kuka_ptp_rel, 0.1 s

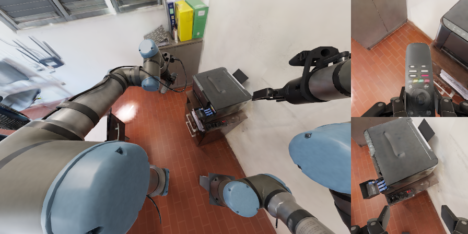R joints -72 -54 -112 -78 83 15, 371 -317 310, 48 1 -88, 1 -100 0, 87. L joints -85 -95 -104 -49 81 22, 612 131 159, 41 -15 -90, -34 -94 0, 44. Camera 75 -6 651, 46 11 -88, 12 -99 -6

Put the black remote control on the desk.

L: PTP_REL {A1 2.39, A2 1.10, A3 -1.41, A4 0.60, A5 1.47, A6 -3.39}
L: GRIP(3.6)
